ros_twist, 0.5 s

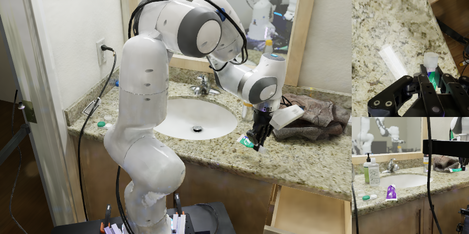R 239 -432 70, 0 1 -100, -47 88 1, 18. Camera -699 57 845, 83 -17 -54, -20 -98 0

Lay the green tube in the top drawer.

twist: {linear: {x: -0.071, y: 0.014, z: 0.026}, angular: {x: -0.07, y: 0.04, z: -0.29}}
gripper: {position: 0.000}
